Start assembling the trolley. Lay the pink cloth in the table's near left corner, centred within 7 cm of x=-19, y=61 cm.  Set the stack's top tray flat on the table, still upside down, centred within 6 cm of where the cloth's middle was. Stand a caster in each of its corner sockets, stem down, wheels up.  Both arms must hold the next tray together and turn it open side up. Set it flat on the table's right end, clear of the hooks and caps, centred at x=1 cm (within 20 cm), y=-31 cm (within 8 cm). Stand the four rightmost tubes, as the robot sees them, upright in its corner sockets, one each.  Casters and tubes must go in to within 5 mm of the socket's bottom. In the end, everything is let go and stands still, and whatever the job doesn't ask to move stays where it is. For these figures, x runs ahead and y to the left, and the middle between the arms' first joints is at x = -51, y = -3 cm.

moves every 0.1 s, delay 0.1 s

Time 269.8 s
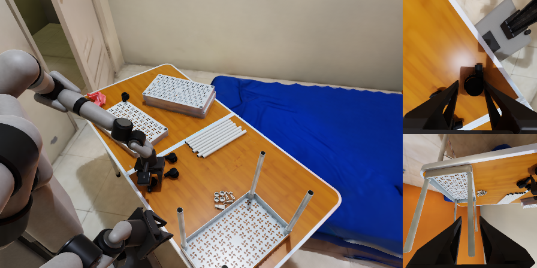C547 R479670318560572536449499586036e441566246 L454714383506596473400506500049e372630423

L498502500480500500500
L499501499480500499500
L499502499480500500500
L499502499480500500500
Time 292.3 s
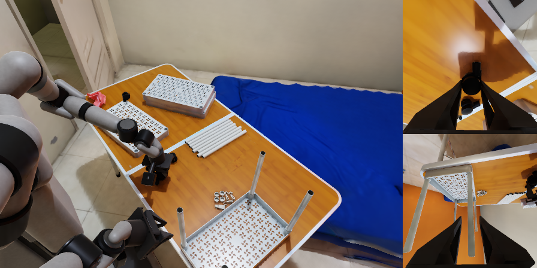C547 R479670318560572536449499586036e441566246 L461711390505600499402505518036e375637419

L494502496500488500490
L497504497500495500490
L500504499501497499490
L501504499501497499490e504498501
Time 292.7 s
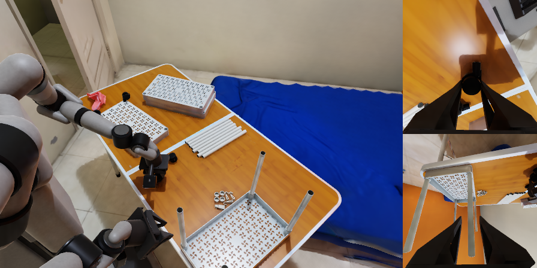C547 R479670318560572536449499586036e441566246 L458712388505600500400505502036e373639417

L501504498500497499490e505498501
L503501500
L503500502
L503499501
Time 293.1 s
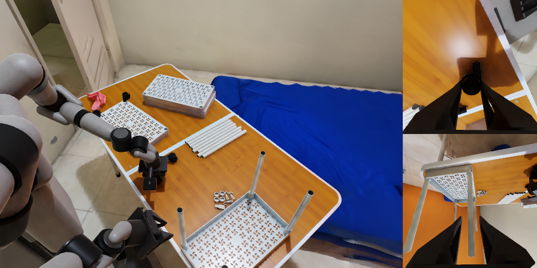C547 R479670318560572536449499586036e441566246 L457714387505600500400505499036e373640417

L503499501500501499515
L503499501500501499515
L503499501500500499514
L503498500
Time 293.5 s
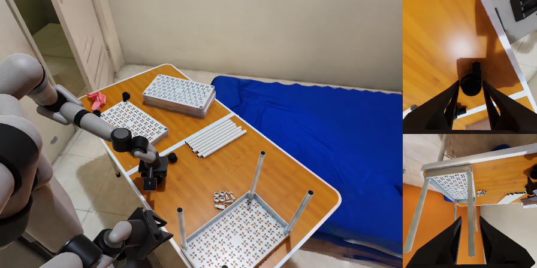C547 R479670318560572536449499586036e441566246 L457715388505600500400505498049e373640417

L503498500
L502498500
hold
L501500499493501500500
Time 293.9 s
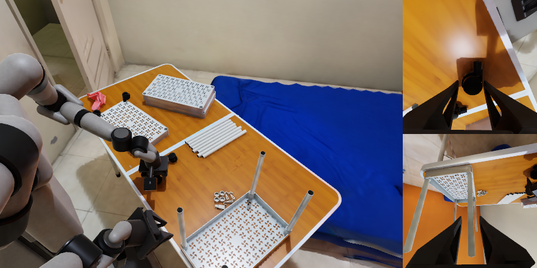C547 R479670318560572536449499586036e441566246 L458715388505600500400505498049e373639417

L500500499485501500500
L501500505483500500500
L497503504483500500500
L496503500482500500500
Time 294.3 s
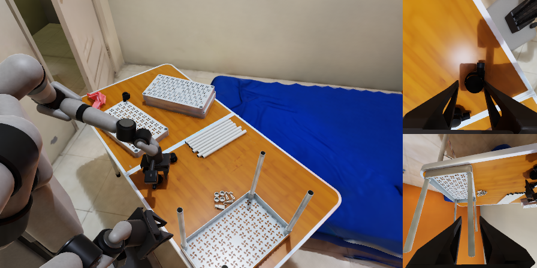C547 R479670318560572536449499586036e441566246 L460713387506597477400507500049e371638419

L496504500482500501500
L498503502482500501500
L499502502482500500500
L499501499482500500500
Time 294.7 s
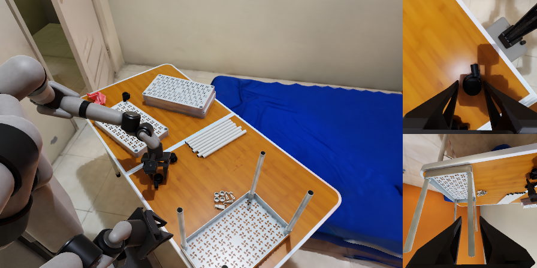C547 R479670318560572536449499586036e441566246 L459714387505589455400506500049e370639419

L499502499482501500500
L499502499482501501500
L498501499482501501500
L499500498481501500500
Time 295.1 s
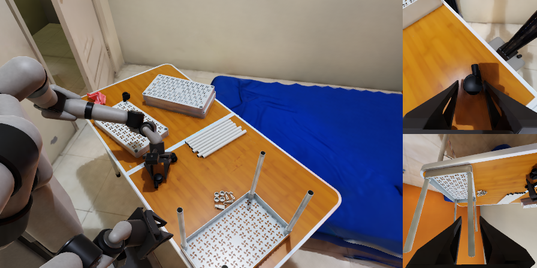C547 R479670318560572536449499586036e441566246 L459714387505575434400506500049e373642417

L499501499481501500500
L499502499489500501500
L499501498497500501500
L500499498500501500460
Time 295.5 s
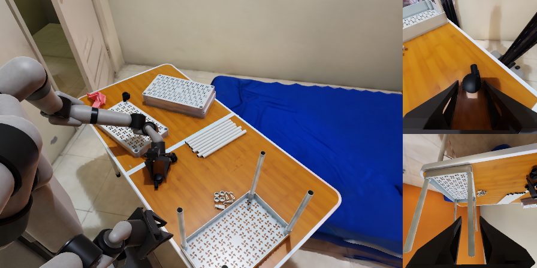C547 R479670318560572536449499586036e441566246 L459714386505561421400506499049e376646414

L499500500500501500460
L499500501500500501464
L498500501500501501464
L498501501500500501464
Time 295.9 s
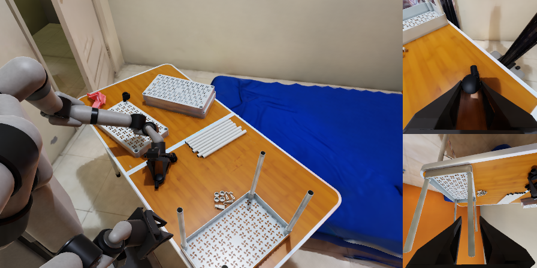C547 R479670318560572536449499586036e441566246 L459714386504560420400506499037e376646414

hold
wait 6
L501478504504500500490
L500456509508500501490
L501453524514502501490
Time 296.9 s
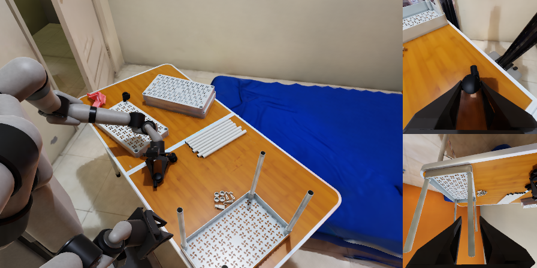C547 R479670318560572536449499586036e441566246 L458710386503562422400503499037e374644416

L503463540518501502490
L500478543518500503490e501462521
L498486540517501503490e503466516
L499491530513501503490
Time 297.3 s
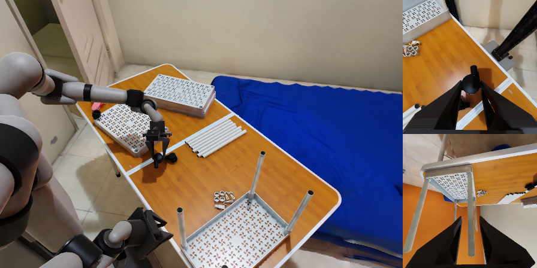C547 R479670318560572536449499586036e441566246 L459696399501577436400501500037e372631424

L501492532513501502490
L500494534515501503490
L499495530513501503490
L500495531513501503490e507480506
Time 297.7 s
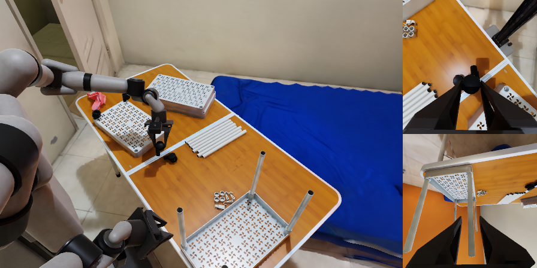C547 R479670318560572536449499586036e441566246 L460693412499587452400499500037e373623427

L499498534515501503490e508480506
L500498533513501502490
L503498533513500501490
L502502536515501503490
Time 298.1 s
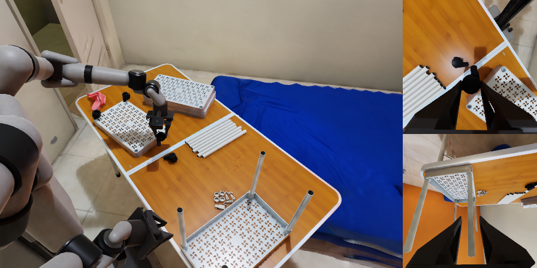C547 R479670318560572536449499586036e441566246 L459692424495594468400495500037e375618429

L502502528512501502490
L502502529512501502490e511488501
L501505530513501503490e512489501
L503504531513501502490
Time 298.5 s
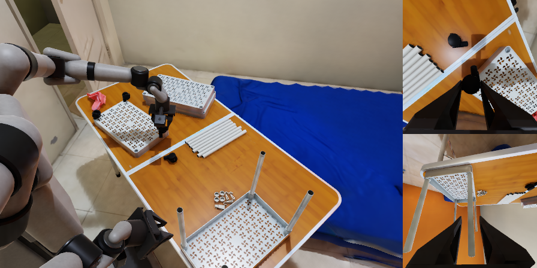C547 R479670318560572536449499586036e441566246 L459694437491598485400491500037e378615429

L505500516507501500490
L504502512505501500490
L502504514506501500490
L502505515507500500490
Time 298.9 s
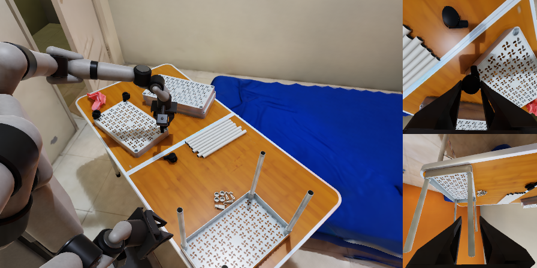C547 R479670318560572536449499586036e441566246 L460695444489599495401489498037e381614429

L502503511505501500490e507494500
L502502508504501501490e508493500
L502501508504501501490
L504500507504501500490
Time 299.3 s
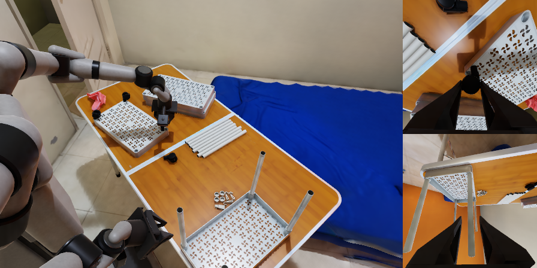C547 R479670318560572536449499586036e441566246 L460697449488599502401488498037e383614429

L502502506503501500490
L500502506
L501502506503501500490
L502501504
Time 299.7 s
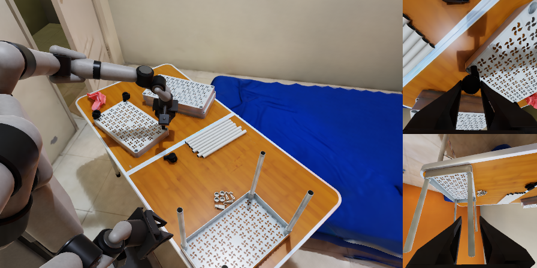C547 R479670318560572536449499586036e441566246 L460698451488599505401488497037e383614429

L502500501
hold
hold
hold
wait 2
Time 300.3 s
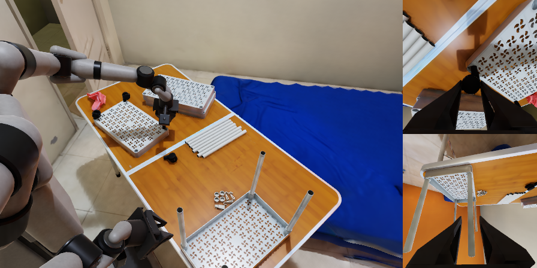C547 R479670318560572536449499586036e441566246 L461698452488599506401489498037e384614429

hold
hold
L501503502
L501504504500500502490
L502504503
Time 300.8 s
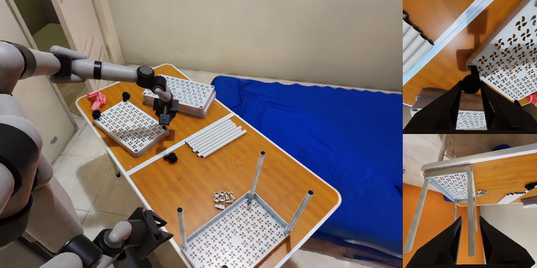C547 R479670318560572536449499586036e441566246 L460698453488599507401488498037e384614429

L504502502
L504501504500500502490
L502502505
L502501502
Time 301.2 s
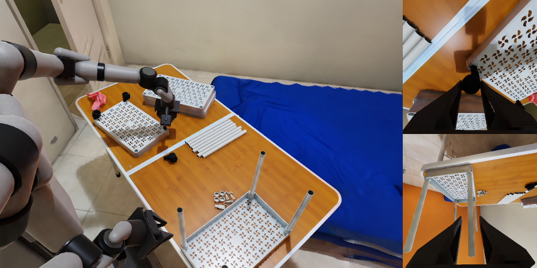C547 R479670318560572536449499586036e441566246 L461700454486599507401486498037e387615428

L502499500e504496500
Le503495500
L501498500
L502499498
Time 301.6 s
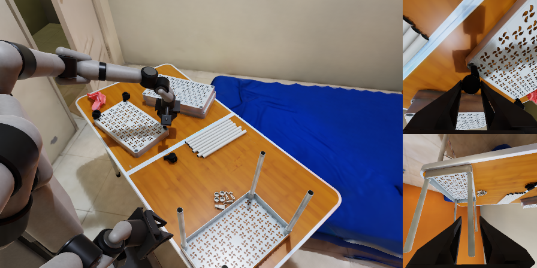C547 R479670318560572536449499586036e441566246 L461700456485598508401485498037e388614428

L501500498
hold
hold
hold
